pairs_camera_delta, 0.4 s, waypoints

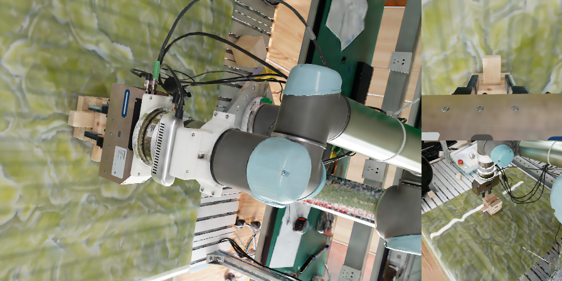R -194 -32 746, -79 -20 59, 18 -98 -9, 34. Camera 665, 79 20 -58

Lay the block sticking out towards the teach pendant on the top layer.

position x=+10 y=+1 z=+11 rotation rx=-0.2 ry=+0.2 rz=+0.0 grip=-1
